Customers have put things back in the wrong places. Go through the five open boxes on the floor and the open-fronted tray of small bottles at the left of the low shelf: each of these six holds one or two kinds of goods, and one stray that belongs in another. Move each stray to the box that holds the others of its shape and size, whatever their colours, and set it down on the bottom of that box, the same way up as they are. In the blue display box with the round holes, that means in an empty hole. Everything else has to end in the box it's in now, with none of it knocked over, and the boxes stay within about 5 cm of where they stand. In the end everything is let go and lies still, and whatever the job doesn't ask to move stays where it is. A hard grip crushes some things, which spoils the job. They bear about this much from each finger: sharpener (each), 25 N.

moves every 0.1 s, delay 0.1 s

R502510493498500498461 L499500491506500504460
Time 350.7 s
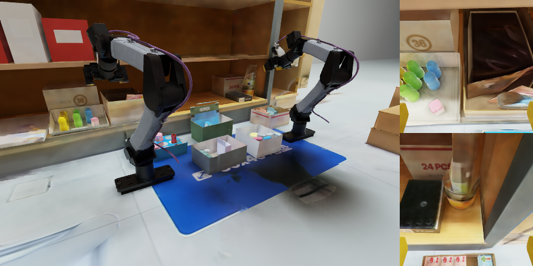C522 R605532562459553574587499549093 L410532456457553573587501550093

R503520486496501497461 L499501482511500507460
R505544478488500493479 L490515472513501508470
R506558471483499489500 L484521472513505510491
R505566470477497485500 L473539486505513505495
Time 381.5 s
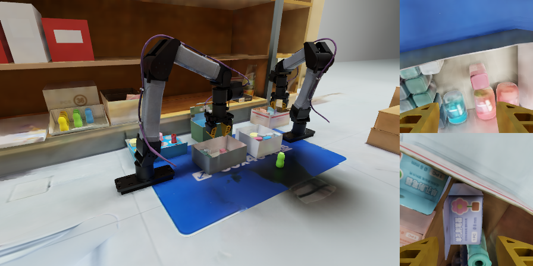C522 R621588550508599508584498446042 L519584446501600504594498533041

R502471494504499498500 L415482529514537505500
R501469491505498498500 L415498531512532506500
R501468490505498497500 L421505536513529504500
R499461487504499497500 L434506537513526502500
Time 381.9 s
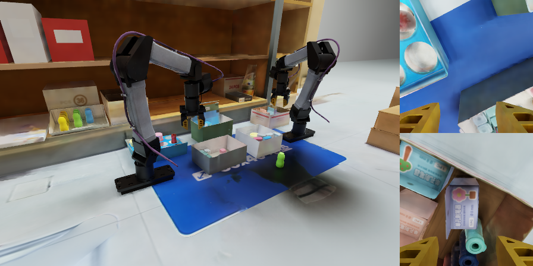C522 R621583549508599510585499447042 L491581453500599511600499508041

R498455486503499497500 L445506536513525500500
R497457487501502499500 L465504530512522499500
R498462487498505500500 L478503525511519499500
R501474488497506500500 L492497518509515498500
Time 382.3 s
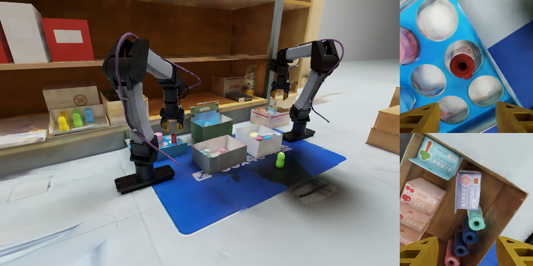C522 R619572547507599513586500449042 L472587461500599515600501494041

R502484489497505500500 L499493514508511498500
R501492491497503500500 L500492510507507498500
R501494493498502500500 L501492508506505498500
R500494496 L500492507505503498500
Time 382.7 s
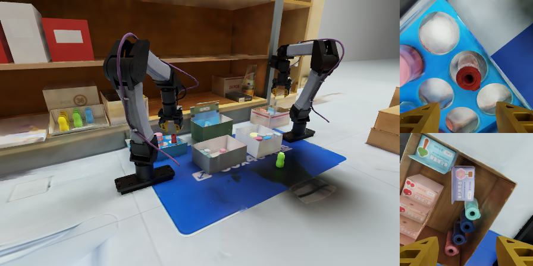C522 R619568545508599511585499447042 L471588463501598518599501484041

R499494497 L500492506505502498500
R499494498 L500493505505501498500
R499496499 L500493504504501498500
R499498499 L500495502503500499500
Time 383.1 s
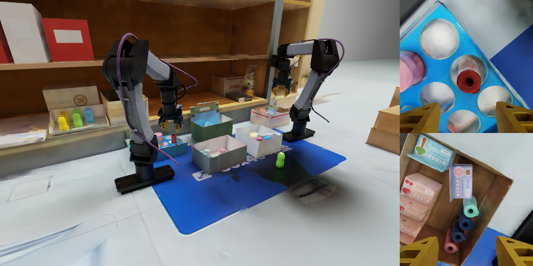C522 R619567544508599510584499446042 L471587464503598521598501482041

hold
hold
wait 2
L502510504
L504518509501499500500
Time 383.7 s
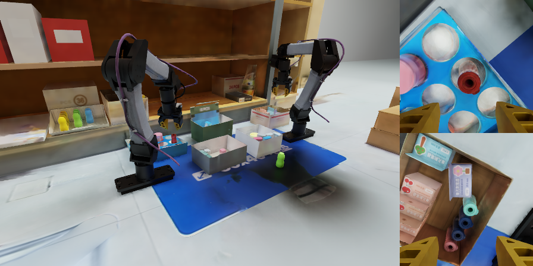C522 R619567544508599510584499446042 L471586465504597523598500482041

L505524509
L504527510
L503524508
L503520508
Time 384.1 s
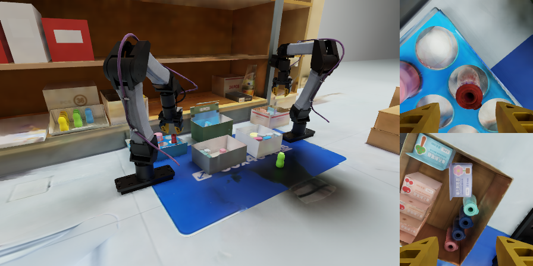C522 R619567544508599510584499446042 L471592466504597524598500482041

L502516506499499500500
L501514503
L501511501
L501509500
